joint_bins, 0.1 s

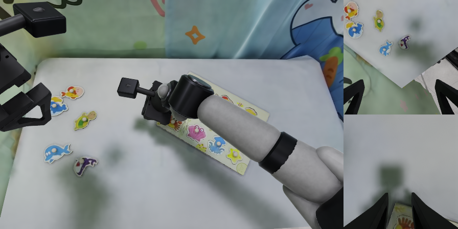R joints -43 29 -55 -94 10 49 -46, 478 -27 59, 6 39 -92, 97 -25 -4, 28. L joints -101 42 -80 -92 82 81 -23, 398 148 316, -2 -3 -100, -69 -72 3, 89. Camera 251 -48 607, 37 -7 -93, -5 -100 6

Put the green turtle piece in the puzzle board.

130 118 129 131 128 136 134 81 128 128 128 128 128 128 128 253
